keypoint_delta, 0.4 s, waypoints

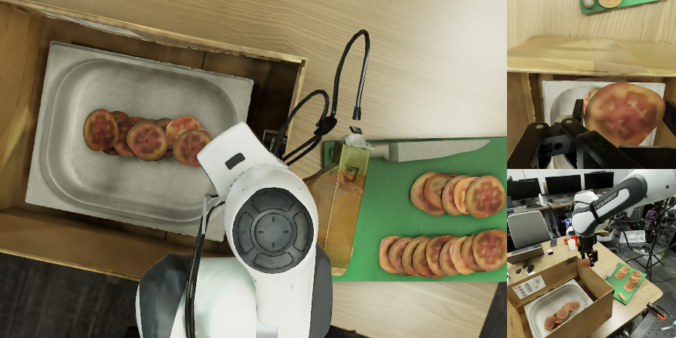R -41 943 -134, -6 100 -2, -17 -3 -99, 74. Camera 1256, -6 99 -12, 100 6 0

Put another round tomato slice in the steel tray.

R385541515501499503496499495
